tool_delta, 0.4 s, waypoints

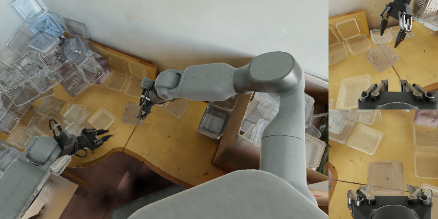R -107 983 470, -41 90 11, 26 1 96, 88. L -234 961 346, 57 67 48, 64 0 -76, 26. Camera 1080, 0 90 43, 100 0 0

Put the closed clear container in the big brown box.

R499498505500499499501 L500500500500500500490
